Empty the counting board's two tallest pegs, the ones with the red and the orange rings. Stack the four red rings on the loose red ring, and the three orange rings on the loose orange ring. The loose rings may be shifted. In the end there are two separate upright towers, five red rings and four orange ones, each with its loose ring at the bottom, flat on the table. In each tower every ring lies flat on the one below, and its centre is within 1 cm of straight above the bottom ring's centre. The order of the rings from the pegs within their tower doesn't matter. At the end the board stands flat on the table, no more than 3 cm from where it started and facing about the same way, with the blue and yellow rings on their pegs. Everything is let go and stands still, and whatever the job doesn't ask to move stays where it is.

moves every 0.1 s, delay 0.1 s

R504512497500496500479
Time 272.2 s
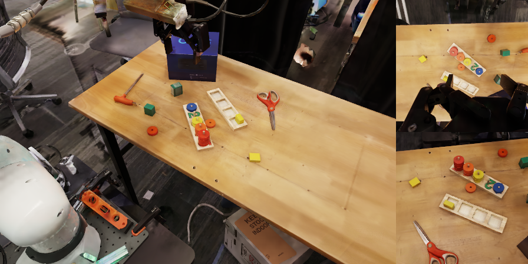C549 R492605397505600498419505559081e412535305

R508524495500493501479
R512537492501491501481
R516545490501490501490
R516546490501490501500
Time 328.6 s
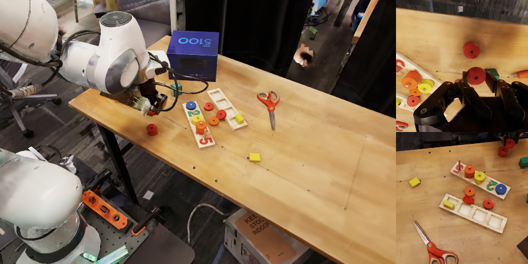C549 R464659405510598520413499549035e419535303

R496517488503506498490
R500514495502505498490
R504513500502504499490
R506511504502502499490
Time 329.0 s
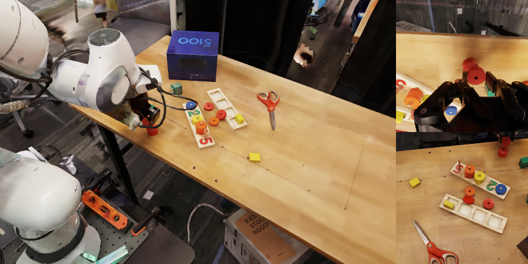C549 R461665400511597520415499553035e417535301

R508510507
R509510508
R509510508
R509509508
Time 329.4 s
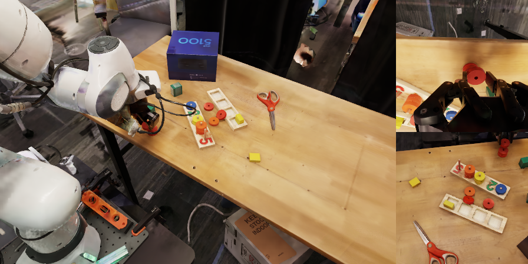C549 R460668399511597521416498554035e418535303

R509509508
R509507508
R509504508
R509501508
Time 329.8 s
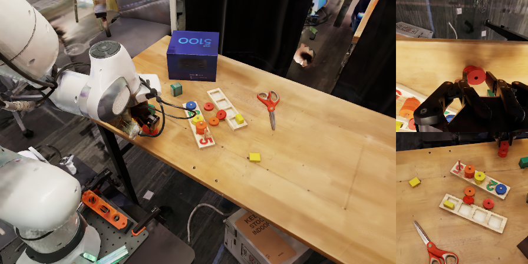C549 R460671399511597521416499554035e419535306

R509499508
R509498508
R508498507
R507499506
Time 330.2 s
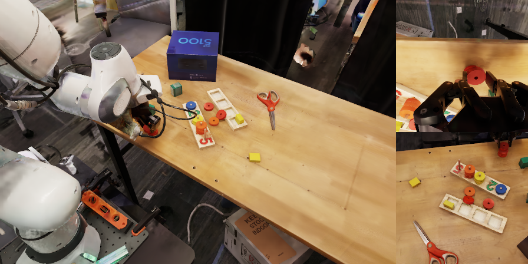C549 R462671400512597522416498554035e419534307

R505499505
R502500504
R501500502
hold
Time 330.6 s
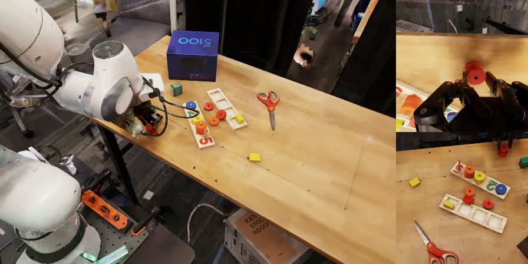C549 R463671402512597522416499554035e420534309

hold
hold
hold
R499500499500500500523
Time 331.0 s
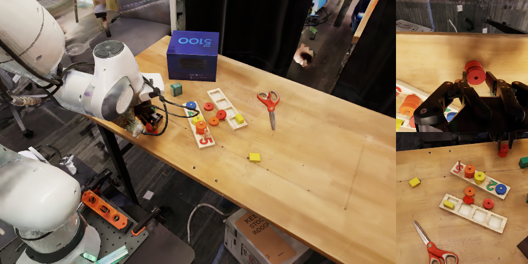C549 R463671402512597522416499554035e420534309

R499500499500500500523
R499500499500500500523
R499500499500500500517
R499500499500500500508
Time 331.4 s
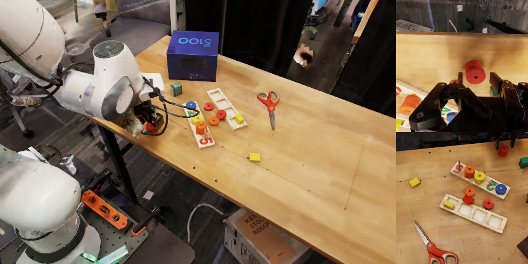C549 R463671402513597522416499554057e420534309

R499500499
R500500499
R500500499
R500500499
R499500499
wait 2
R499496499
R499492499
R499484499
R499477498
R500465498499501500500
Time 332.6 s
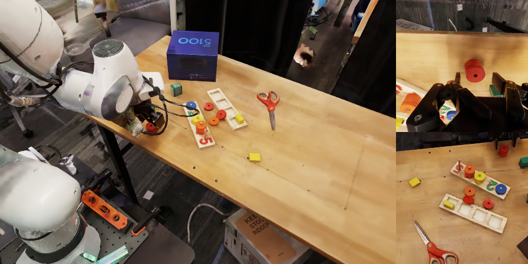C549 R463669402513597522416499554057e419535306

R502454499499502501500
R514455507497507502500
R524459513497511504500
R523472514497511504500
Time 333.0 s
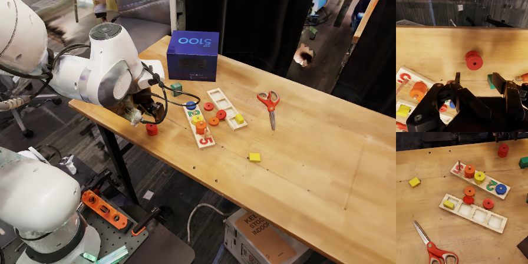C549 R466657403514597520418499557057e416535300

R528485519496512505500
R531495523495513507500
R537500528495514508500
R542503532494514508500
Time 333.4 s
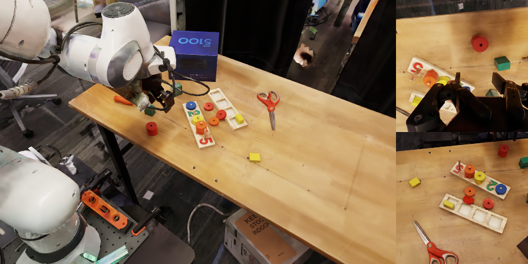C549 R475652407513598517425498566057e417535304

R544505534494514508500
R544506535494514507500
R544506535495514507500
R543506535495514508500
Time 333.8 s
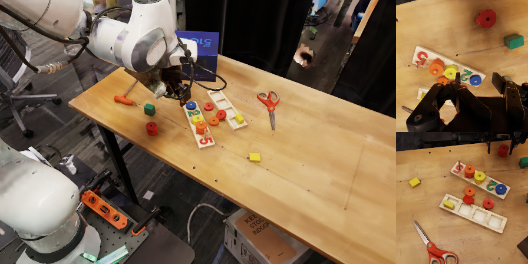C549 R488652414511599512434498575057e424535317

R543506535495514508500
R541507534495514508500
R537508532495513507500
R531509529496511506500
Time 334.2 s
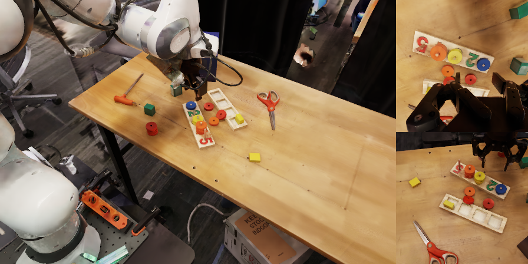C549 R500653421508599507444498583057e431537329

R524509526496510506500
R519508523497508506500
R511506518498506505500
R508507515498506505500
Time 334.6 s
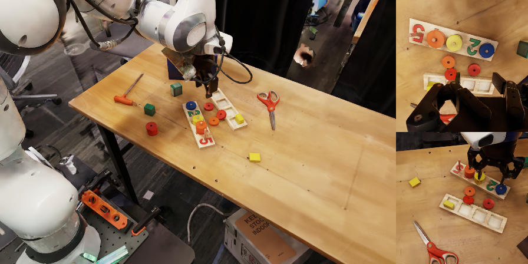C549 R507654426506600504450499587057e436540337

R505507513498507505500
R504508512498508505500
R504508512498508505500
R504509512498507505500
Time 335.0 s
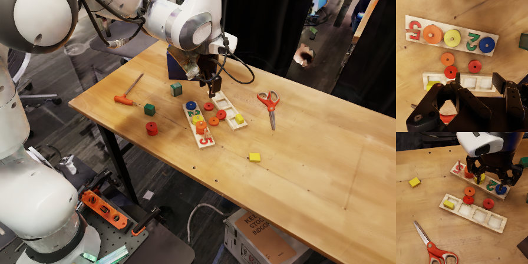C549 R510656427504600503455499589057e438542340

R504509512498507505500
R502508511498506505500
R500506510499505504500
R499504509499503504500
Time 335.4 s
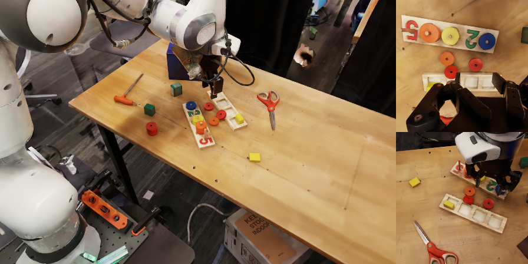C549 R511658428503600501459500591057e439544343

R497503508499503504500
R497502507499502504500
R497502507500502503500
R498501506
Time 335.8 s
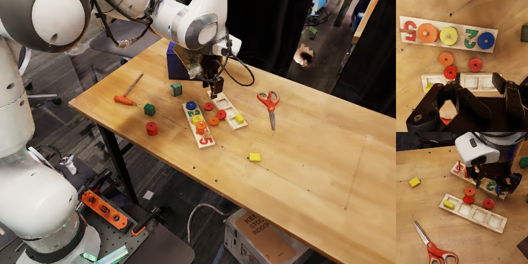C549 R511658429501600501460500592057e440544344

R498502505
R498501503
R498500502
hold
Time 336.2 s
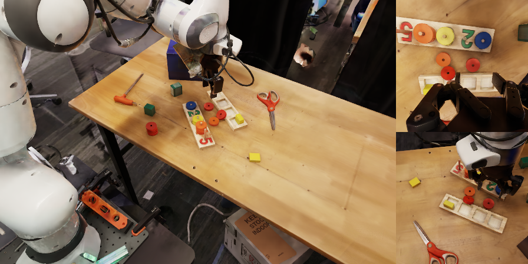C549 R511659430500600501461499592057e440545345

hold
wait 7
R499511500
R499523501
R499533501
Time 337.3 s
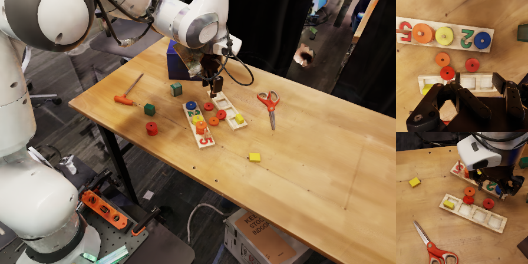C549 R511659430500600500461499592057e441546346

R499537502
R500536503
R501529503
R501523504
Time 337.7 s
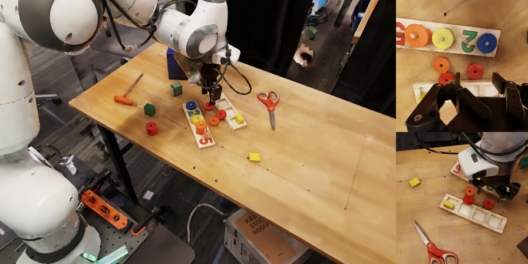C549 R510669430499600499462501592057e442548349

R501519503
R500516503
R500515503
R500515503
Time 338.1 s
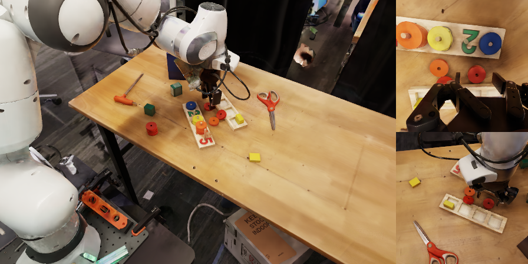C549 R510673430499600499462501593057e443549351

R500515502
R500515502
R500512502
R500509502
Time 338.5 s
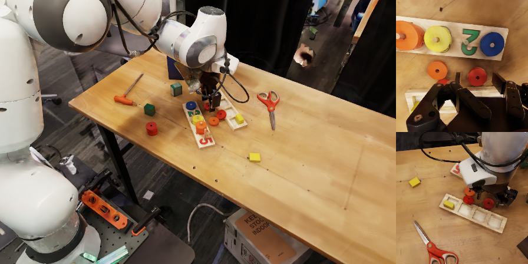C549 R510675430499600499462501593057e444550352

R500506502
R500505502
R500504501
R501503500
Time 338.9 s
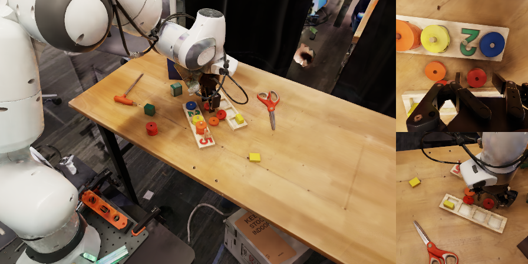C549 R510676431500600500462500592057e444550352

R501502499
hold
hold
hold
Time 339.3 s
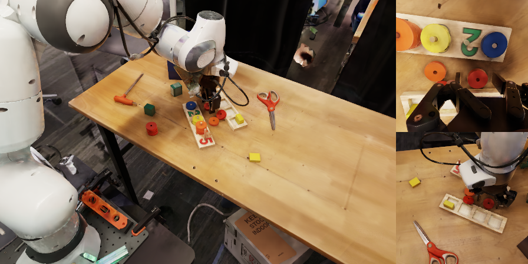C549 R510677430500600501461499592057e444550352

hold
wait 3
R500499500499500500460
R500499500499500500460
R500499500499500500460
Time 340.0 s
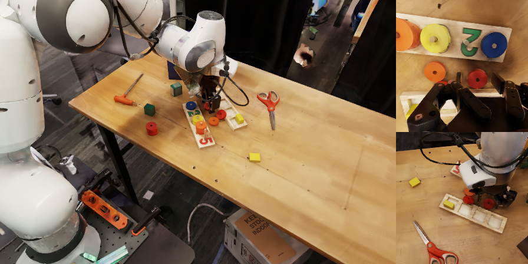C549 R510677431500600501461499592045e444550352

R500499500499500500460
R500499500499500500463
R500499500499500500464
R500499500499500500464
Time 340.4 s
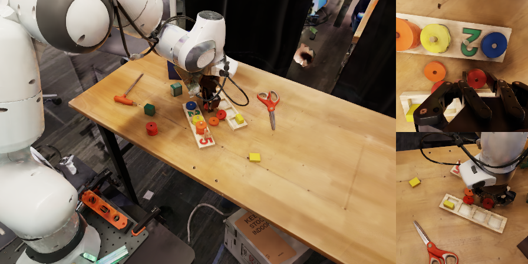C549 R510677431500600501461499592036e444550352

hold
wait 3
R501495500
R502492499
R502485499
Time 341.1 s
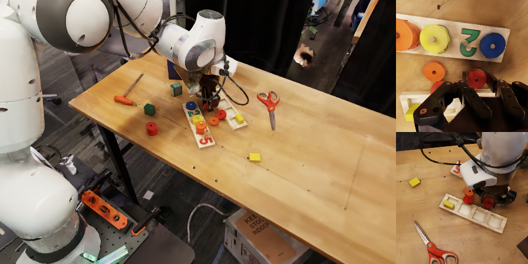C549 R510676431500600501460499592036e444550352

R501479498
R501465497
R500453496
R499444494
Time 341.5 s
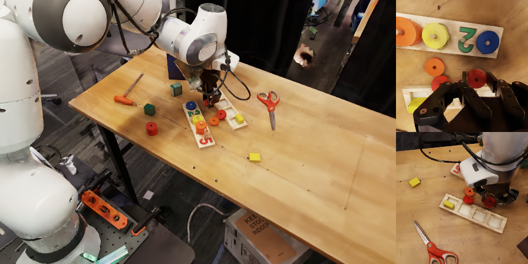C549 R511670432499600501460499592036e443548350

R497440493500499499490
R485452485
R473466478500498499490
R472481477
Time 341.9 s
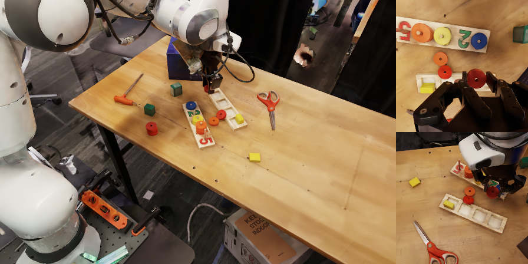C549 R509654431499600501458498591036e439544343

R464493472
R460498468499499499490
R455500466
R465499473
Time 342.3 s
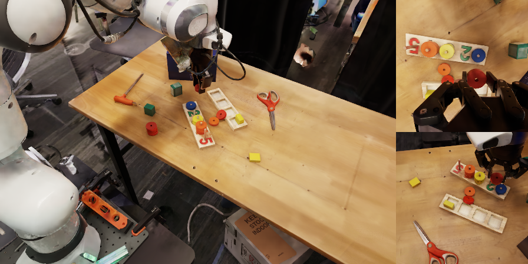C549 R499652425498600499457500590036e434540336

R464498473
R463498472502499497490
R459499470503499497490
R467500476503499497490
